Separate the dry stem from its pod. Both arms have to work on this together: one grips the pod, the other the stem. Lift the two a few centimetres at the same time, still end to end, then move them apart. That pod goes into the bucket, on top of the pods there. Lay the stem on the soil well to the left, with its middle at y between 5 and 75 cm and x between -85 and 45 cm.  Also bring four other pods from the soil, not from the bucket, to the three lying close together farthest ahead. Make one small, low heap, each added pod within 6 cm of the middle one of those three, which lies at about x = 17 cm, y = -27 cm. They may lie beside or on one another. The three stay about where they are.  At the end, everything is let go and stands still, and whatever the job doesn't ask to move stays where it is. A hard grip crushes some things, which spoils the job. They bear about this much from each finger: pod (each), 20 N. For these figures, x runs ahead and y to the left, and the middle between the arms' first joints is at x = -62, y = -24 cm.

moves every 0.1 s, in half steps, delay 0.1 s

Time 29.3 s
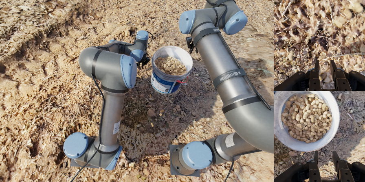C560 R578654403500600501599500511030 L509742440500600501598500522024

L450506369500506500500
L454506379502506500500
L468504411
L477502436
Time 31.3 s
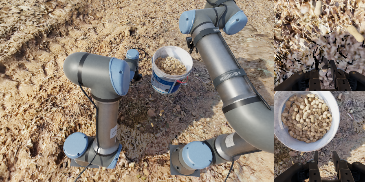C560 R578654403500600501599500511030 L495750413500600501599500514024

L500502500498502500486
L500502500498500500487
L500500502
L500478502
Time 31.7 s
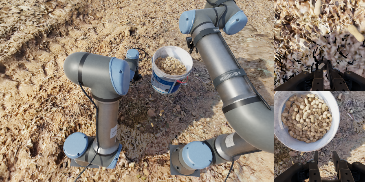C560 R578654403500600501599500511030 L495750413500600500599500513010

L500456500
L500440500
L502442502
L502464502
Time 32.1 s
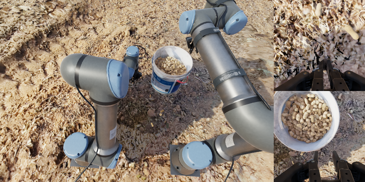C560 R578654403500600501599500511030 L495743413500600500599500514010

L500482502
hold
hold
hold
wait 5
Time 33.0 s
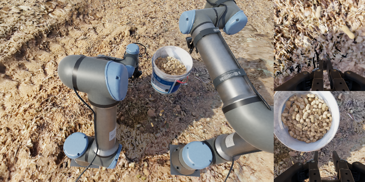C560 R578654403500600501599500511030 L495740413500600500599500513010

hold
L506498517502498500500
L511496535502494500500
L521496570500484500500
L528496591498480500500
L538496618498474500500
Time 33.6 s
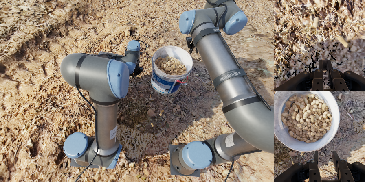C560 R578654403500600501599500511030 L498739421500600501598500519010

L541498626500474500500
L542502632500470500500
L539506630500472500500
L539512630498472500500
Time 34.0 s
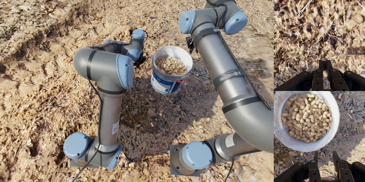C560 R578654403500600501599500511030 L505737445500600501593500536010

L541518630498472500500
L541522628498472500500
L541526624500472500500
L529542593500480500500
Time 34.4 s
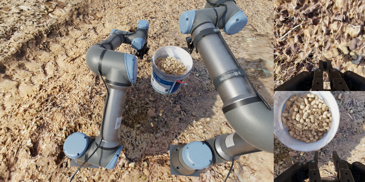C560 R578654403500600501599500511030 L512739469500600501585500552010

L521558564500486500500
L510560527498494500500
L506552511
L502532498
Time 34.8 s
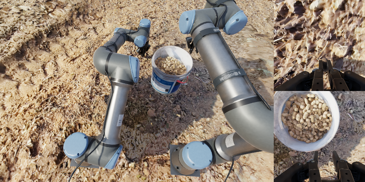C560 R578654403500600501599500511030 L516747480500600501581499559010

L502518498
L502508498
L502508498
L502508498
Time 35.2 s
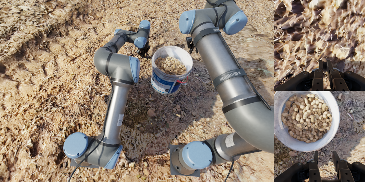C560 R578654403500600501599500511030 L516749480500600501581500559010

L502506498
hold
hold
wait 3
L500500500500500500514
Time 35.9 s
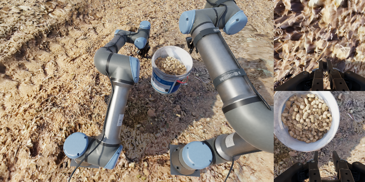C560 R578654403500600501599500511030 L516750480500600501581500559010

L500498500500500500514
L500482500500500500513
L500466500
L498440486500498500500
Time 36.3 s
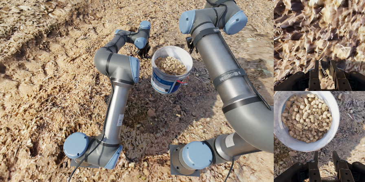C560 R578654403500600501599500511030 L516750480500600500581500559024

L497424474502494500500
L493440432502488500500
L489464405502482500500
L486486379500478500500
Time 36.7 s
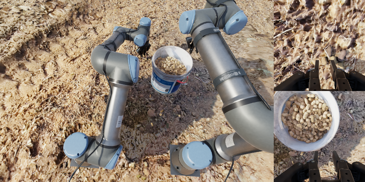C560 R578654403500600501599500511030 L515740472500600500578500563024

L486490377500476500500
L485498371502476500500
L485500371502476500500
L486502383502478500500
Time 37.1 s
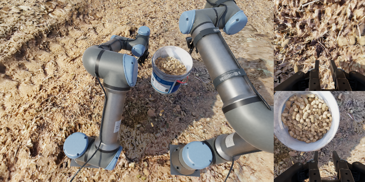C560 R578654403500600501599500511030 L512740449500600500568500574024

L488502397500480500500
L492502426502486500500
L493500448502490500500
L497496478
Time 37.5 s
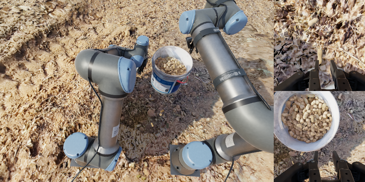C560 R578654403500600501599500511030 L510742431500600500559500581024

L499494492
L500494502
L500494502
L500494502
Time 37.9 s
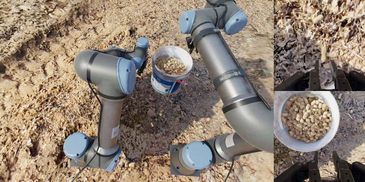C560 R578654403500600501599500511030 L510742429500600501558500582024

hold
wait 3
L496512503500502500500
L493524505500504500500
L489544508500506500500
